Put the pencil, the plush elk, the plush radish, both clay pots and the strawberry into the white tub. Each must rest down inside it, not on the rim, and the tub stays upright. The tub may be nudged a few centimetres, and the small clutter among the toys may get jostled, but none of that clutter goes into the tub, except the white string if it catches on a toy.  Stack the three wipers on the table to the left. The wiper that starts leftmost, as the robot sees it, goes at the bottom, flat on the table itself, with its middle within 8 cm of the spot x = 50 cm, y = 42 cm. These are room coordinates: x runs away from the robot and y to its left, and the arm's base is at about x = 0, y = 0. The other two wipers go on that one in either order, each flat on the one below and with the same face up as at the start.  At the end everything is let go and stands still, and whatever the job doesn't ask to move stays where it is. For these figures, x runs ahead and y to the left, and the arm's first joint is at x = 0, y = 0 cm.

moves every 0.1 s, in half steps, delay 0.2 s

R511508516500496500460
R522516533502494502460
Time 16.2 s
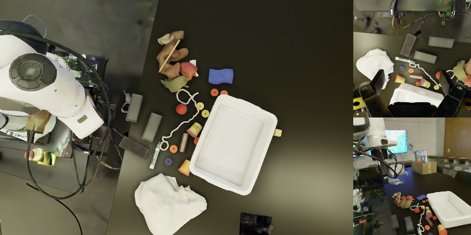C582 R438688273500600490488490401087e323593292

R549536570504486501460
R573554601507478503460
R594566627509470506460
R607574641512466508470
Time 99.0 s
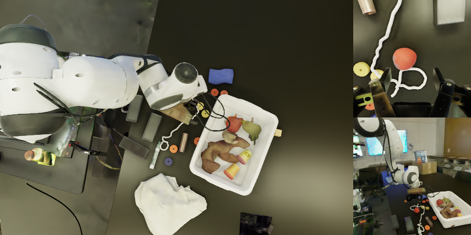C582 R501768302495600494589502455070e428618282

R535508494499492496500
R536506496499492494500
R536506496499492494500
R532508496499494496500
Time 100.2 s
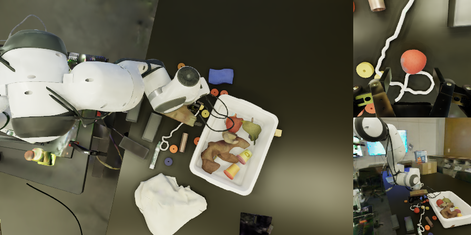C582 R505771300497600494591500459070e430622282

R496496501
R496496501
R496496501
R496496501
R496496501
R496496499
R496496499
R496496499
R496496499
R494498499
R494498499
R494498499
R496498501
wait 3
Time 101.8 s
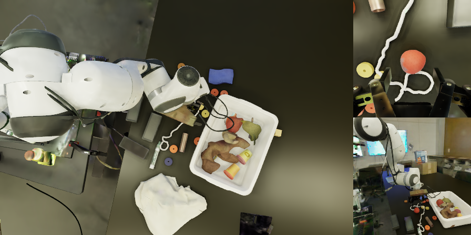C582 R504771300497600493591500459070e430622282

hold
R500520500
R500534498
R500544498
R504550497
R509550496
R516548497
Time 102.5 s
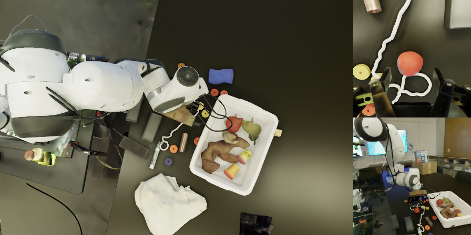C582 R502773300495600493591502459070e431622282

R520544498
R524542498501502494500
R526540499501502494500
R526540499499500494500
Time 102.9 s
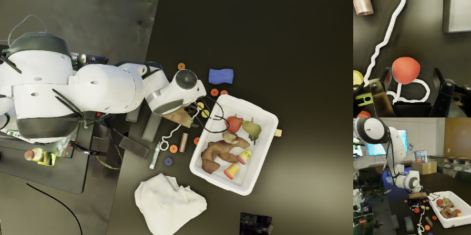C582 R501777300494600494591503459070e432625281

R526534499499500494500
R526528499499500494500
R526524499499500494500
R524520500499500494500
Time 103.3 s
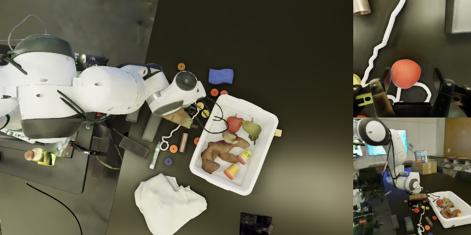C582 R501779300494600494591503459070e433626281

R524520500499500494500
R524520500499502494500
R520520500
R514516501
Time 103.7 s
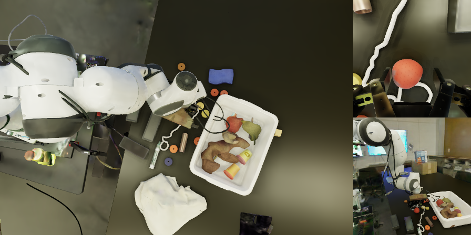C582 R502780299495600494591502459070e433627282

R508510501
R504502499
hold
R498494498
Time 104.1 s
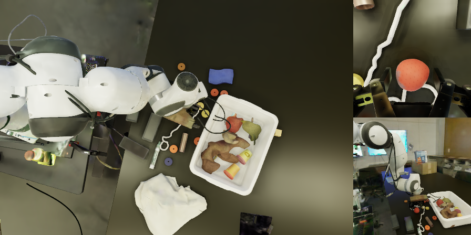C582 R504783300496600494591501459070e435630282

R496494501
R496494499
R496496499
R496496499
R496496499
R496496499
R496496499
R496496499
R496496499
R496496499
R494496499
R494498499
R496498501
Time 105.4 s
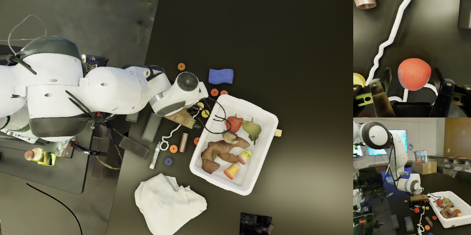C582 R505783300497600494591500458070e435630282

hold
hold
hold
hold
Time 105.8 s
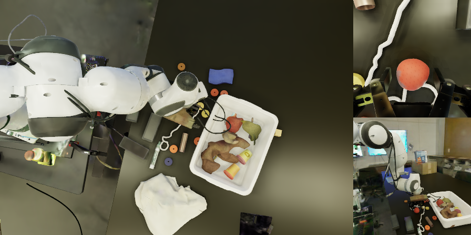C582 R504782299497600494591500458070e434629282

R500500500500500500460
R500500500500500500460
R500500500500500500460
R500500500500500500460
R500500500500500500460
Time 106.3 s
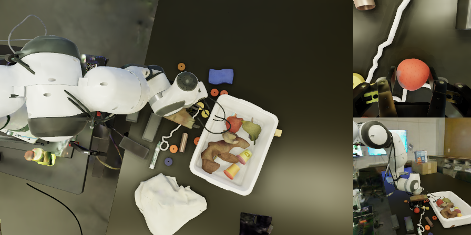C582 R504782299497600494591500458046e434629282

R498502500500500500460
R498502500500500500460
R498502500500500500460
hold
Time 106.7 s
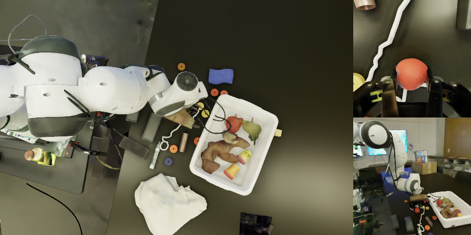C582 R504782299497600494591500458044e434629282

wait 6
R500500500
R500480502
R503458504
R505408505
R506360509
R517326491
R525308471502502502490
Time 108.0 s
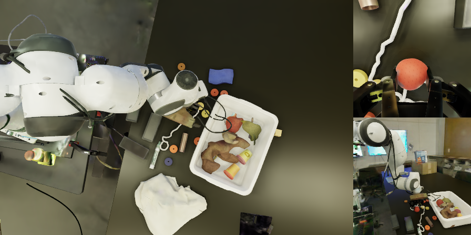C582 R505775300498600493591499459044e431624282

R548340426504502499490
R568380392506502499490
R583436365508502499490
R600476358510504498490
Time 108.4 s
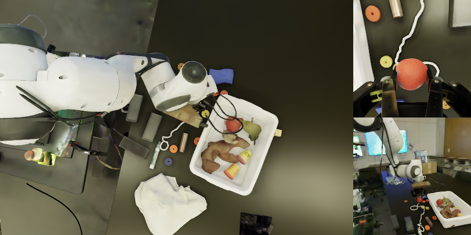C582 R512750292500600492590497456044e424613278

R614498357509504496490
R625510361511504496490
R632518364511502496490
R636524363511502496490
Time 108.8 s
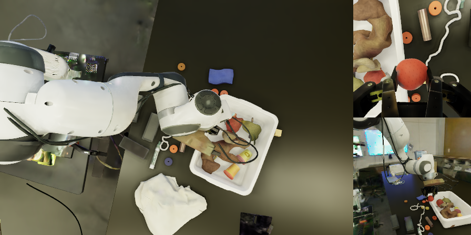C582 R522745271503600493588495453044e423614270

R631554372511502496490
R627584381509502496490
R603618416509500496490
R582640448508498497490
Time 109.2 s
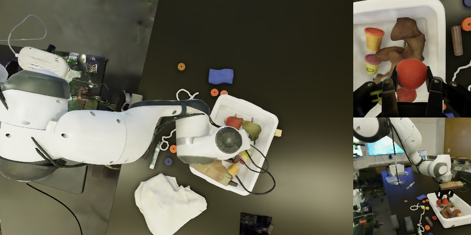C582 R537747249505600495586493450044e429626262

R559634479508498499490
R546616496506496499490
R539582501504496497490
R535558502504496497490
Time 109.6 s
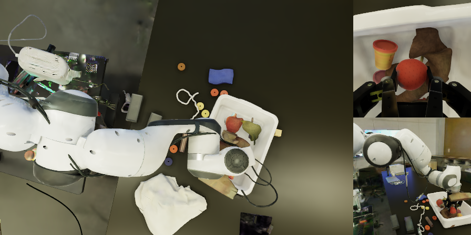C582 R544765240505600497585494448044e436645258

R531532501503496495490
R528516499501494496490
R522508498502494498490
R520506498502494498490
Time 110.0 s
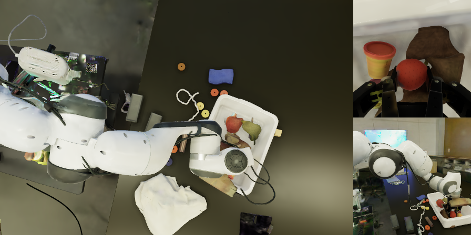C582 R546774240505600498585494448044e438654258

R518506499
R516506501
R514506501
R510502500
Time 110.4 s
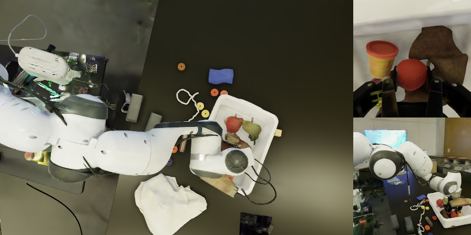C582 R547774240506600498586494449044e438656258

R508498499
R504496499
R502496500
hold
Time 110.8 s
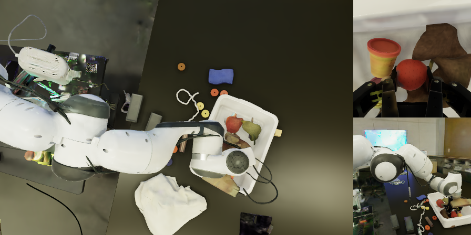C582 R549775240507600499586494450044e438658259

hold
hold
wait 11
R496500501500502500516
R498500500500502500516
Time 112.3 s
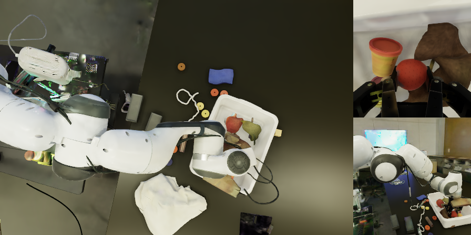C582 R549775240506600499586494450044e439659259

R498478500500502500516
R498454498500502500509
R485406507
R468366516500500502500
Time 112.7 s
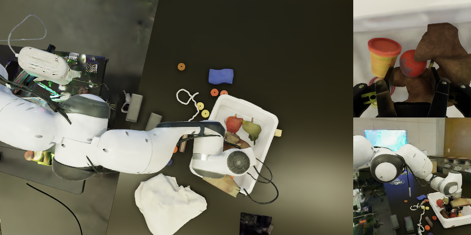C582 R549775240506600499586494450060e438657259

R422358543501496504500
R378366567503494506500
R335408589503492506500
R307444602501490506500
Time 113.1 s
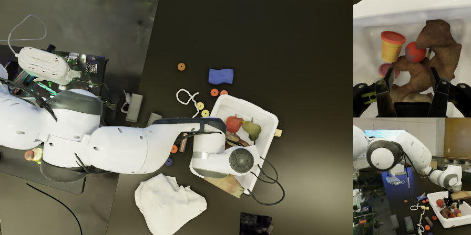C582 R548760242507600498587493451060e436645259

R278484611501488508500
R259512619502486512500
R259518619500484510500
R276506612499484506500
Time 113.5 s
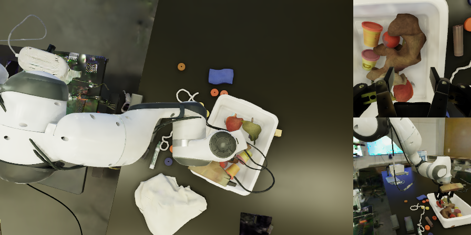C582 R531749255507600500589494456060e426621262

R299484602498484502500
R314472597496484499500
R322468595496484499500
R326470597495484497500
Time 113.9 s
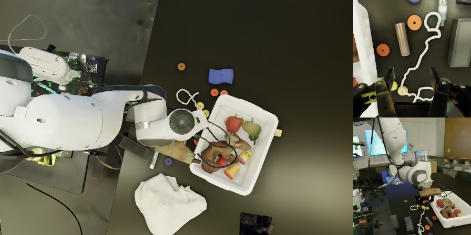C582 R499754272500600502593500463060e417608267

R331474598497484496500
R335480597497484496500
R346508591497486494500
R357536585497486494500
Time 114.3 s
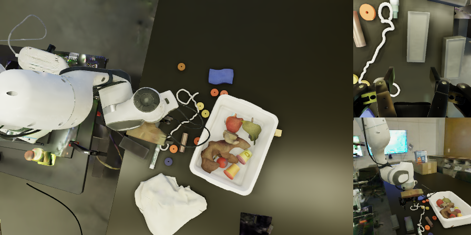C582 R473754287498600502595503470060e407598274

R396568564497490494500
R433592545499494496500
R476590527
R501584516
